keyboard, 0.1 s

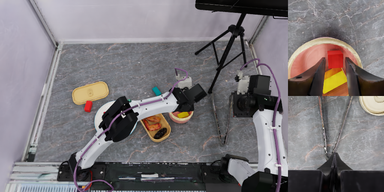R 348 813 379, 1 88 47, 100 0 -1, 0. L 163 929 473, 14 80 58, 99 -14 -5, 32. Camera 969, -3 87 49, 100 3 0

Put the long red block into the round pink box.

L> a1 r11 x1
